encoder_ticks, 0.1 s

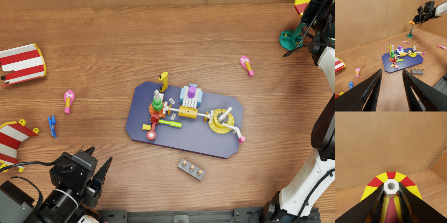R joints -16 121 91 10 -1 1, 606 -422 211, 91 -24 -34, -26 -97 -2, 26. L joints 52 28 52 -97 65 73, 141 181 279, 79 -45 -41, -50 -86 -3, 43. Camera 30 36 886, 33 -1 -94, -2 -100 0
1863,3426,3084,2163,2034,2058,26,2644,2367,2644,948,2788,2876,43

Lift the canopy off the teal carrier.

1842,3325,2943,2200,2014,2052,0,2644,2367,2644,948,2788,2876,43
